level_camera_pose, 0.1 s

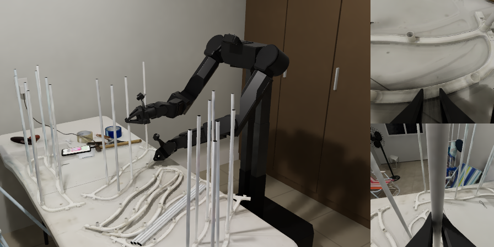R -268 607 1705, -89 21 -41, -42 1 91, 10. L -157 900 1914, -65 68 33, 45 -1 89, 22. Camera 921, 0 34 94, 100 0 0
R433652676411521459458501591010 L461725728435568533545499589022

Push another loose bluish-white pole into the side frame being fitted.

R435654675412521458457500590000 L462726728436569533545499589023
